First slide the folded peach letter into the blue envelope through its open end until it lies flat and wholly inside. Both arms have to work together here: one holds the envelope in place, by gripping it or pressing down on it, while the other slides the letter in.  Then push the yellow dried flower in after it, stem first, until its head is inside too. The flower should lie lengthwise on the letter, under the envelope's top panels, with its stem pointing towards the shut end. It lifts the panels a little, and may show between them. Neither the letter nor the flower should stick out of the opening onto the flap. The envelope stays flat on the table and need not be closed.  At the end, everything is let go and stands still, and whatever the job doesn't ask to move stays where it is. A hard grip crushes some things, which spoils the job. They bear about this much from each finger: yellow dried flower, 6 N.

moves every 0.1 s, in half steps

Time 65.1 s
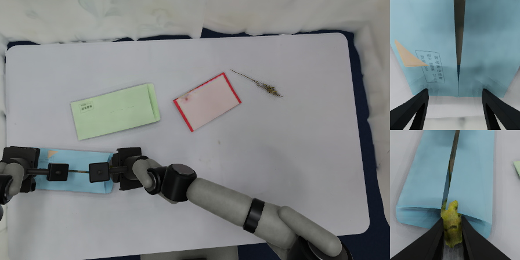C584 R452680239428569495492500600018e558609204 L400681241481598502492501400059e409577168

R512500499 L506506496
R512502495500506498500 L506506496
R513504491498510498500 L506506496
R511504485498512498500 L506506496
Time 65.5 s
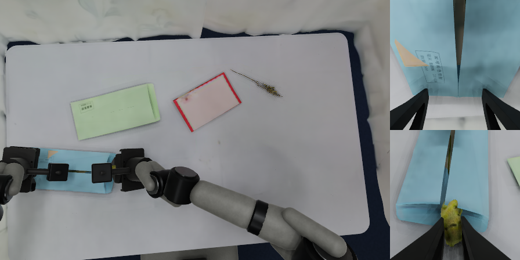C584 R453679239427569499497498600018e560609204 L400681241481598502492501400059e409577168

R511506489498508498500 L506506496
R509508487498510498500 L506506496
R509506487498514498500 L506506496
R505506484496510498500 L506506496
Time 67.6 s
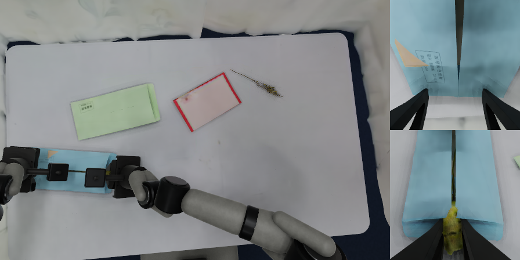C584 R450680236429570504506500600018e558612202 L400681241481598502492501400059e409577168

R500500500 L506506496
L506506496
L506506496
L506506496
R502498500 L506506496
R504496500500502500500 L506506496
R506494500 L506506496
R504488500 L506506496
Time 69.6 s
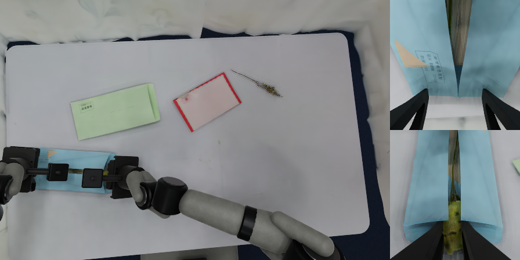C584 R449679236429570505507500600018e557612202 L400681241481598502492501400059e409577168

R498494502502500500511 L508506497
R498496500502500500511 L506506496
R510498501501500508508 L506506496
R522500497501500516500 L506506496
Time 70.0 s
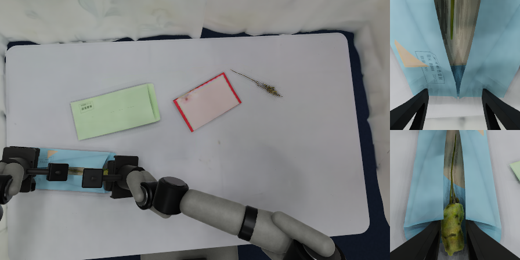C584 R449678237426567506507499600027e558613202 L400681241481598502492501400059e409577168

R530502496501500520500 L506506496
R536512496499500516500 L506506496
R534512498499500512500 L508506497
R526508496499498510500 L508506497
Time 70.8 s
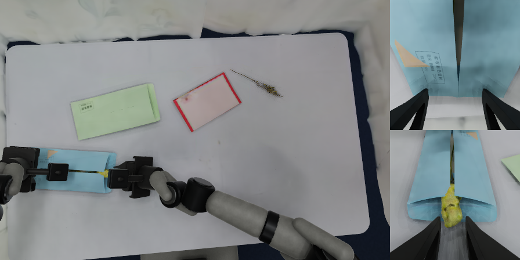C584 R456679236415553507508500600027e568616197 L400681241481598502492501400059e409577168

R518506495499498508500 L506506496
R514506495 L508506497
R512508497 L508506497
R508508497 L506506496
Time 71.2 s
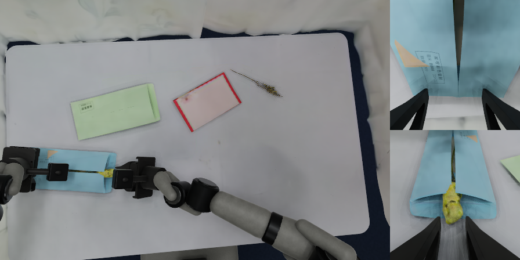C584 R456679236413550507507500600027e569617196 L400681241481598502492501400059e409577168

R508506497 L506506496
R508506497 L506506496
R508506499 L506506496
R506506498 L508506497
R504502498 L508506497
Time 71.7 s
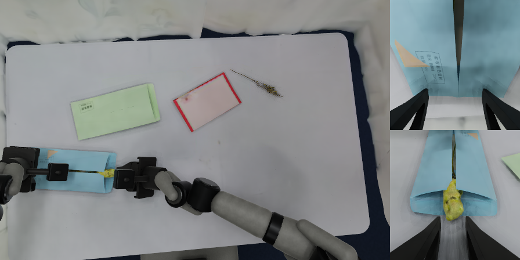C584 R457679236414550506507500600027e570617196 L400681241481598502492501400059e409577168

L506506496
L506506496
L506506496
L508506497
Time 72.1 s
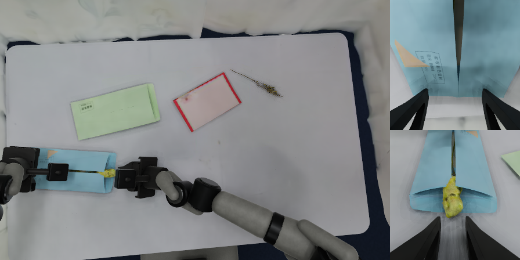C584 R458680236414551506507500600027e570617196 L400681241481598502492501400059e409577168

R502500498500500500489 L508506497
R504502498500500500489 L506506496
R504504498500500500485 L506506496
R504504498500500500493 L506506496
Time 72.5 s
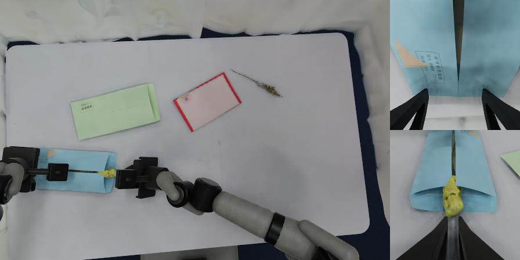C584 R458680236414550506507500600009e570617196 L400681241481598502492501400059e409577168

R498504498 L506506496
R494504500 L506506496
R490502501 L506506496
R488502501 L506506496
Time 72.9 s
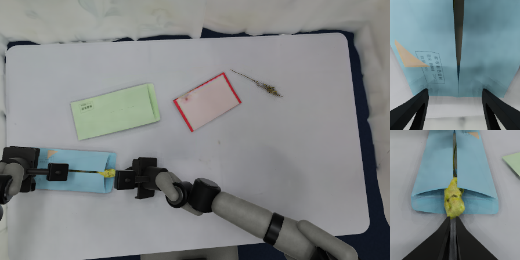C584 R457679236413550506507500600006e570617196 L400681241481598502492501400059e409577168

R488504501 L508506497
R490504503 L508506497
R490506503 L506506496
R490506505 L506506496
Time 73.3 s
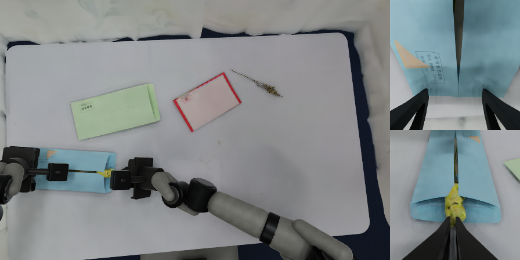C584 R455679236413549506506500600006e568618196 L400681241481598502492501400059e409577168

R490506503 L506506496
R490506503 L508506497
R490506503 L508506497
R492506503 L506506496
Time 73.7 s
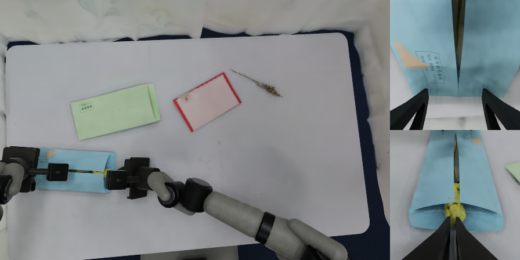C584 R452679236413549506506500600006e566618196 L400681241481598502492501400059e409577168

R492506503 L506506496
R492506505 L506506496
R492506505 L506506496
R490506505 L506506496
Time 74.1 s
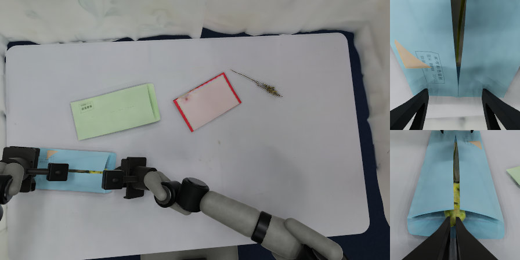C584 R450679236413549506506500600006e564618197 L400681241481598502492501400059e409577168

R490506503 L508506497
R490506503 L508506497
R490506503 L506506496
R490506505 L506506496
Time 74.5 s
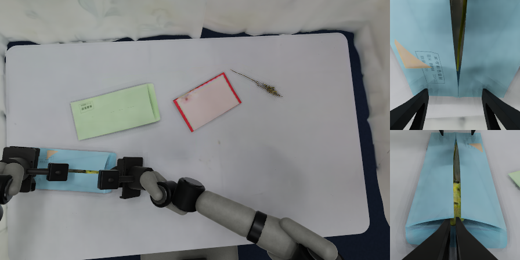C584 R448679236413549506506500600006e562619197 L400681241481598502492501400059e409577168

R492506503 L506506496
R490506503 L506506496
R488504503 L506506496
R500500500 L508506497
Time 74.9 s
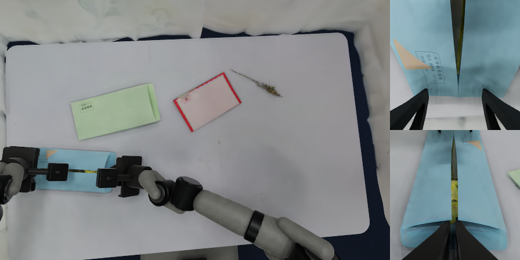C584 R447680237414550506507500600006e561619197 L400681241481598502493501400059e409577168

R500500500 L508506497
R504504502 L506506496
R502504502 L506506496
L508506497
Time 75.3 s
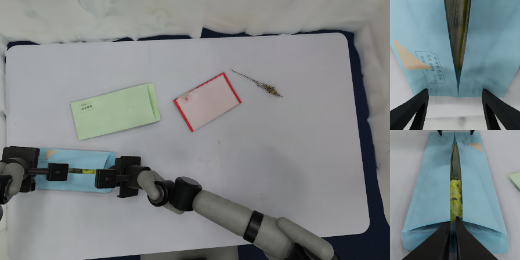C584 R447680236413550506507500600006e561619197 L400681241481598502493501400059e409577168

R524496500 L508506497
R546490499498502496500 L506506496
R558472500499502486536 L506492498
R550458501499502480536 L508482501
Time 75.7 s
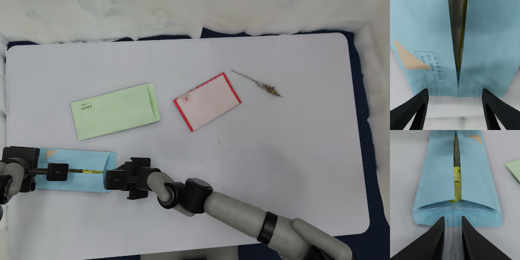C584 R455676235416554505507501600028e568616197 L400681241481598502493501400059e409576168

R536448504501502482523 L506474500
R524462504501502486505 L500474500
R522476501501502486529 L496472506
R524484502499502486529 L491472509
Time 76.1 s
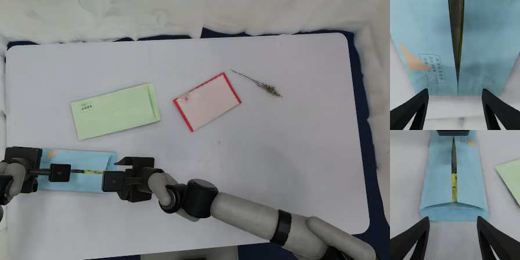C584 R458668236421561505507500600059e572609200 L403679241483599501492500400059e409575167

R518482499499500490518 L493474510
R516482503501502492500 L495476510
R514488501501502492500 L495476510
R512492501501502492500 L493478510
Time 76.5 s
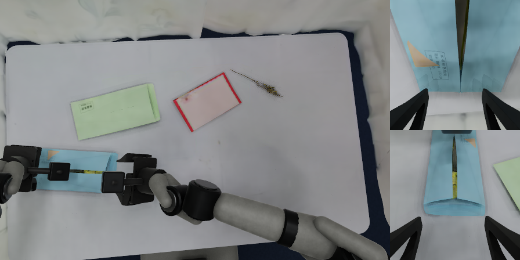C584 R461664236423564505506500600069e574605202 L403677242483599501492500400059e409574168

R510494501500502494500 L493478510
R510494501500502494500 L493480508
R512496501500502494500 L493480508
R510494501500502494500 L493480508
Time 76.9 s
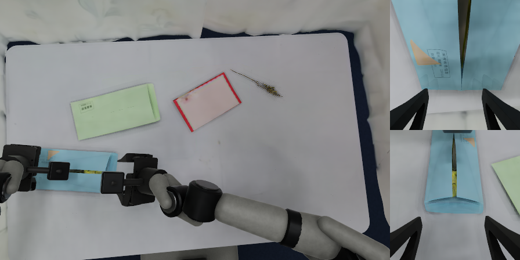C584 R462662236425566505506500600069e574604202 L403676242483599501492499400059e409574168

R508496499 L493480508
R506500500 L494482506
R506504500 L494484506
R506504500 L494486506
R506504500 L494486504
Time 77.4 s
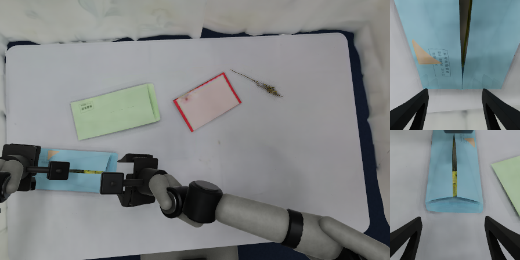C584 R462662236425566505507499600069e574603203 L403676242483599501492499400059e409574168

R506504500 L494486504
R504502500 L494488504
L496494502
hold
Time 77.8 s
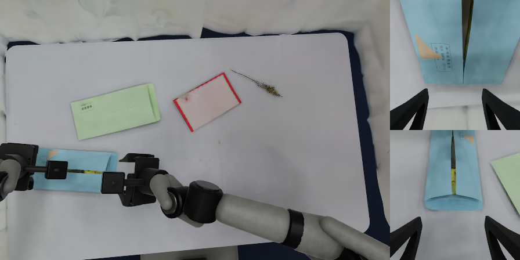C584 R463662236426567506507499600069e575603203 L403674243482598501492499400059e409573167

hold
hold
hold
hold
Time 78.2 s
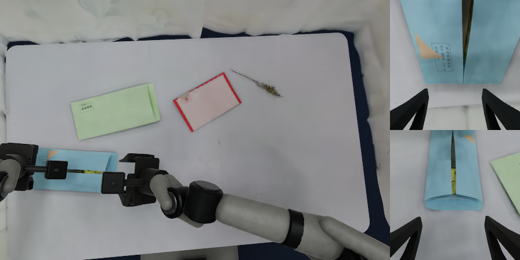C584 R463662236426567506507499600069e575602203 L403674243482598501492499400059e409573167

hold
hold
hold
hold
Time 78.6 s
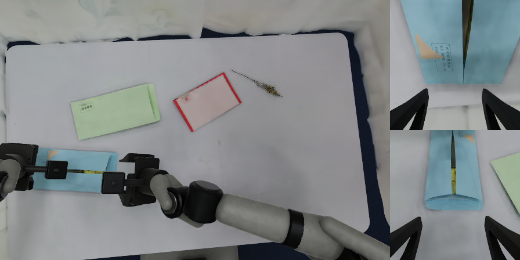C584 R463662236426567506507499600069e575602203 L403674243482598501492499400059e409573167

hold
hold
hold
hold
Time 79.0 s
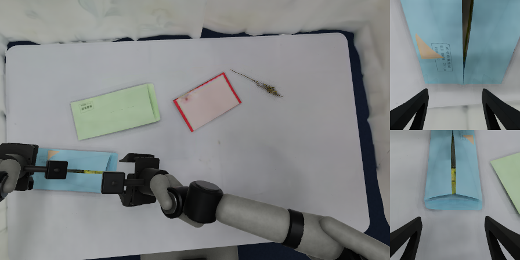C584 R463662236426567506507499600069e575602203 L403674243482598501492499400059e409573167

done
